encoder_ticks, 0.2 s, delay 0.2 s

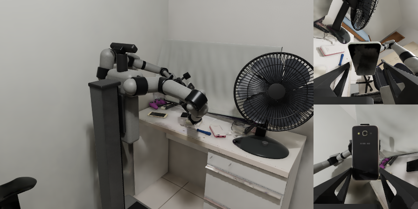R joints 5 92 -28 -133 108 -17 -56, 392 -138 218, 49 81 32, 68 -13 -72, 72. L joints -76 18 -79 -62 92 27 -71, 443 -111 267, -34 -93 -15, -68 13 72, 88. Camera -835 -954 715, 71 61 -34, 65 -76 0
2110,3096,1731,536,3275,1850,1408,72,1181,2250,1147,1338,3096,2356,1240,88

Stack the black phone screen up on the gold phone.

2110,3096,1731,536,3275,1850,1408,31,1182,2233,1144,1335,3100,2359,1262,90
